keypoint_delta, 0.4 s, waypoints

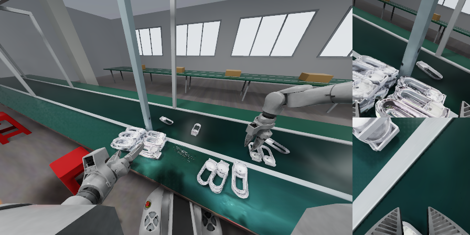R 477 515 433, 0 100 -1, -33 1 94, 32. L -229 404 332, 2 35 94, 95 -30 10, 119. Base. Camera 611, 0 55 84, 100 0 0

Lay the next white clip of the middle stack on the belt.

R453489487516500504484499498 L500500500 B499500499
